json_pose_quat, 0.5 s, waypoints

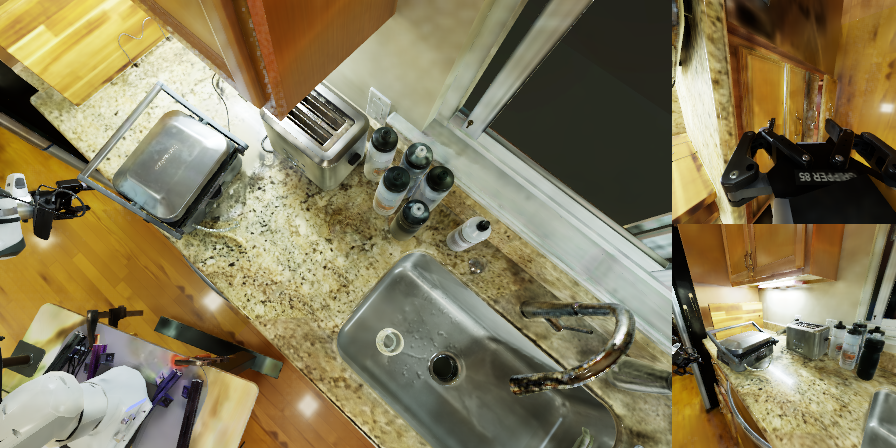R 457 419 -92, 53 -37 -76, -71 29 -64, 83. Camera 388 -459 1001, 23 8 -97, 34 -94 0
{"arm": {"position": [0.457, 0.419, -0.092], "rotation": [0.134, -0.504, 0.792, -0.318], "gripper": 0.083}}

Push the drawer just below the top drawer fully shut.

{"arm": {"position": [0.455, 0.417, -0.090], "rotation": [0.132, -0.504, 0.791, -0.319], "gripper": 0.084}}
